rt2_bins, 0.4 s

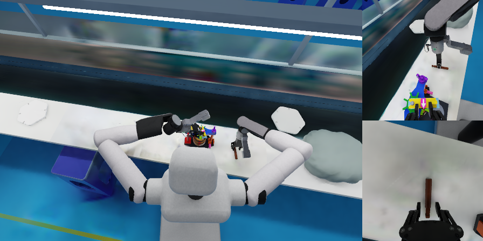R 345 -301 46, -17 -1 -98, -7 100 0, 33. L 372 -48 267, 24 -60 -77, -95 -31 -5, 23. Camera -113 34 1297, 47 3 -88, 2 -100 -2

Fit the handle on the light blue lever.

0 124 128 109 130 128 126 132 128 128 128 128 128 128 171
